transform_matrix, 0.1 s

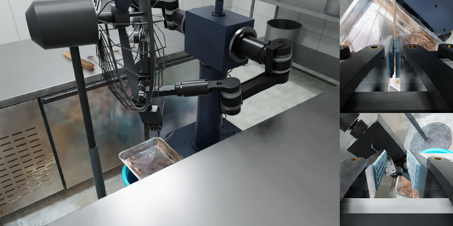R 417 -30 741, 40 68 -61, 31 -73 -61, 28. L 400 52 557, -28 -13 -95, -65 75 10, 1. Camera 1024 1099 1522, -46 -69 -56, -83 56 0
right matrix: 0.863 0.307 0.401 0.417 -0.059 -0.727 0.684 -0.030 0.501 -0.614 -0.610 0.741; gripper: 0.028
left matrix: -0.702 -0.653 -0.285 0.400 -0.648 0.752 -0.125 0.052 0.296 0.097 -0.950 0.557; gripper: 0.001

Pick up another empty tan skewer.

right matrix: 0.864 0.307 0.400 0.417 -0.058 -0.728 0.684 -0.030 0.501 -0.613 -0.611 0.741; gripper: 0.029
left matrix: -0.679 -0.667 -0.307 0.404 -0.662 0.737 -0.138 0.054 0.318 0.109 -0.942 0.570; gripper: 0.000
